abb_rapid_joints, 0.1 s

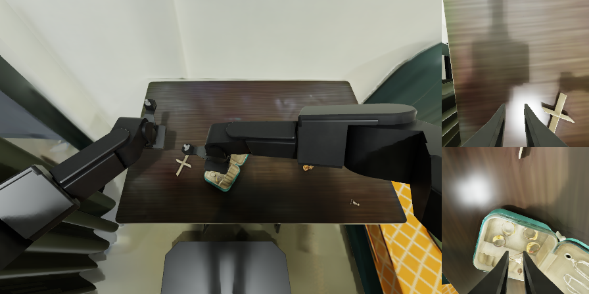R joints -52 8 97 -71 -54 6 68, 479 29 53, 0 0 -100, 98 -19 0, 16. L joints 25 -34 -50 89 46 34 -59, 558 230 88, 37 -3 -93, -8 -100 0, 21. Torso joints 21. Base. Camera 221 24 637, 50 0 -87, 0 -100 0
T_ROB_R: MoveAbsJ [-52.1,8.3,97.5,-71.0,-53.8,6.5,67.5], vmax, fine, tool0;
T_ROB_R: g_MoveTo 16.2;
T_ROB_L: MoveAbsJ [25.0,-33.8,-50.3,88.7,45.9,34.4,-58.9], vmax, fine, tool0;
T_ROB_L: g_MoveTo 21.0;
Set_torso [21.3];
Set_base [0.0,0.0,0.0];

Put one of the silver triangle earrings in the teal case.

T_ROB_R: MoveAbsJ [-51.5,7.8,97.9,-69.6,-53.6,6.9,66.8], vmax, fine, tool0;
T_ROB_R: g_MoveTo 11.9;
T_ROB_L: g_MoveTo 21.8;
